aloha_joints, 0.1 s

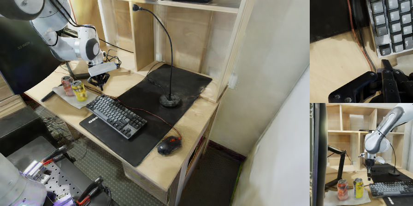R joints 1 30 24 -116 -17 143 -37, 546 244 75, -1 0 -100, -95 33 0, 0. Camera 99 -469 627, 61 45 -65, 59 -81 -1
[0.013, 0.519, 0.411, -2.025, -0.295, 2.490, -0.654, 0.00]

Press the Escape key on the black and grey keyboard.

[0.008, 0.490, 0.412, -2.066, -0.289, 2.504, -0.643, 0.00]
